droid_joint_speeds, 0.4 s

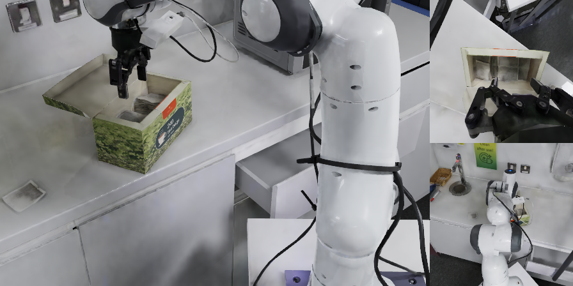R joints -21 9 -24 -107 4 115 -27, 407 434 160, 0 0 -100, -94 34 0, 87. Camera -651 217 784, 81 2 -59, 3 -100 0

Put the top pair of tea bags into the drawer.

[0.04, 0.08, 0.00, -0.19, -0.09, 0.32, 0.09, 0.01]
